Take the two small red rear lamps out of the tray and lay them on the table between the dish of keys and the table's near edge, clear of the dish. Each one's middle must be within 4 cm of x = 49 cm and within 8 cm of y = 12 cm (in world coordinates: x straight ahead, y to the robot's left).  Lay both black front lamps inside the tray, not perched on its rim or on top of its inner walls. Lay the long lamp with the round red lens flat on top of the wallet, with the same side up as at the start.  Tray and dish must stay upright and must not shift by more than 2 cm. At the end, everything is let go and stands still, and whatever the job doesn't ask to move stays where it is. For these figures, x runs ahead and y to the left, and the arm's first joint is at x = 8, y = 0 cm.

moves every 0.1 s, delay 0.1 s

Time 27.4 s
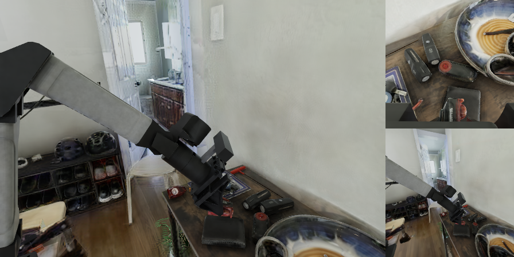C519 R514591355571570503501503400039

R473474529505484490490
R472475529505484490490
R473477530505484491490
R473479530505483491490
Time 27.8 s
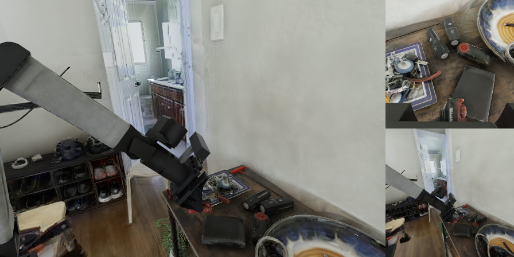C519 R501593361570570515518503402039

R474481530506484491490
R484490529506485492490
R494495528506488493490
R503497527506490493490
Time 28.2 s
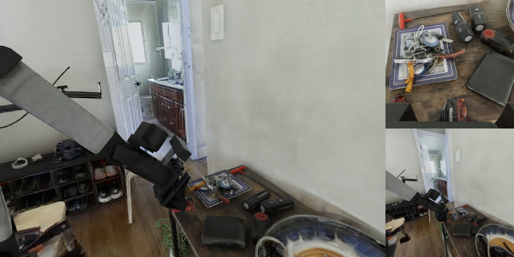C519 R489597367567570526533503406039

R505500525505491494490
R503500520503493495490
R506499517503494496490
R509496516504496496490
